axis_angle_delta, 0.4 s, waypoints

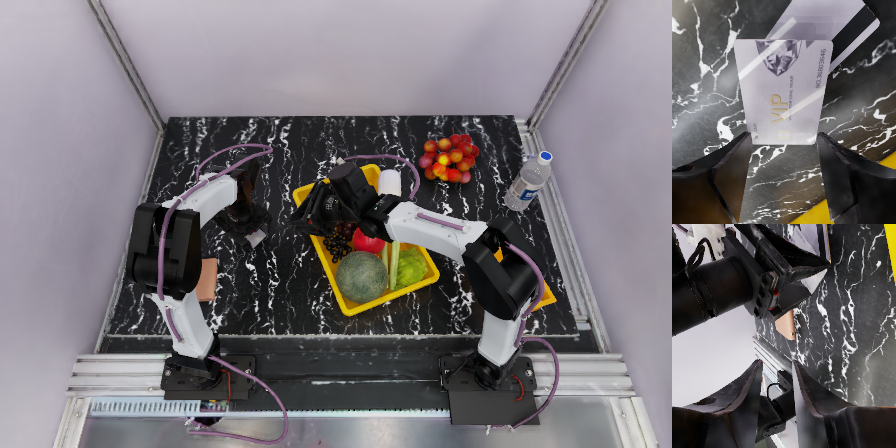R 298 119 164, 34 77 -54, -7 -55 -83, 23. L 327 233 41, 12 11 -99, 78 -63 2, 53. Camera -172 14 963, 50 1 -86, 0 -100 -1

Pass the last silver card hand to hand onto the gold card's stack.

right gripper: 2.4
left position: -0.4 0.1 2.1; rotation: -0.15 0.30 -0.94 0.7; gripper: 4.6
